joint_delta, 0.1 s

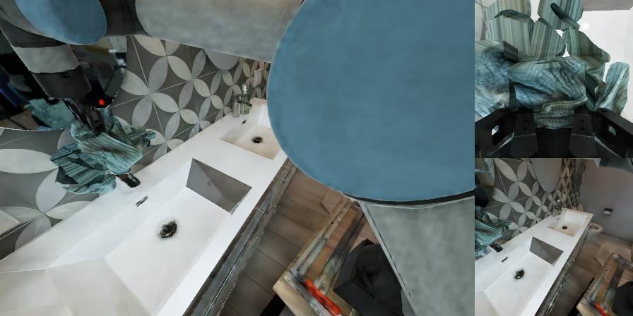R joints -164 -50 45 -89 -91 97, 712 343 291, 7 1 -100, -98 -16 -7, 32. Camera 200 367 527, 52 -56 -65, -73 -68 1

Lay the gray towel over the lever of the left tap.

R499516493507501499469
